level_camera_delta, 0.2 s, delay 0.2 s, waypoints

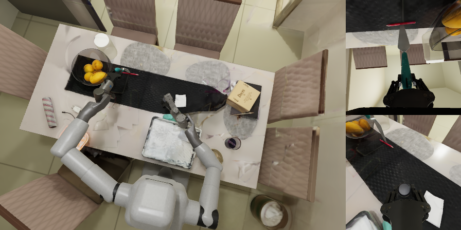R -55 1239 318, -44 57 69, 84 0 54, 38. L -359 1114 476, 18 55 81, -98 0 21, 29. Camera 1354, 0 99 16, 100 0 0

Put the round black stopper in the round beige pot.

R500500500499500500462 L490500450502501500471
